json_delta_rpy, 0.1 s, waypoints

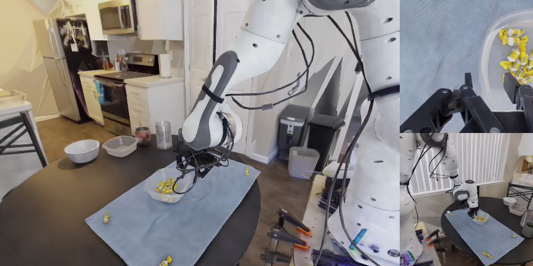R 529 77 97, 24 8 -97, 93 27 25, 44. Camera 128 581 568, 52 -75 -40, -82 -57 0

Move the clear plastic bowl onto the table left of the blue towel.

{"arm": {"position": {"x": 14.4, "y": 0.3, "z": -46.4}, "rotation": {"roll": -0.4, "pitch": -0.5, "yaw": 0.4}}}
